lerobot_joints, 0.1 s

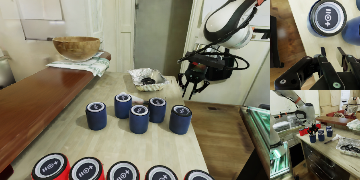R joints -5 -8 3 -157 35 151 53, 409 12 133, 11 28 -95, 99 3 12, 23. Camera 372 624 440, 38 -80 -45, -89 -45 4
{"j1.pos": -5.5, "j2.pos": -7.6, "j3.pos": 2.8, "j4.pos": -157.1, "j5.pos": 35.4, "j6.pos": 150.6, "j7.pos": 53.4, "grip.pos": 27}

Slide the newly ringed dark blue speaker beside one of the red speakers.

{"j1.pos": -4.6, "j2.pos": -8.3, "j3.pos": 3.3, "j4.pos": -158.4, "j5.pos": 39.0, "j6.pos": 152.2, "j7.pos": 55.9, "grip.pos": 26}
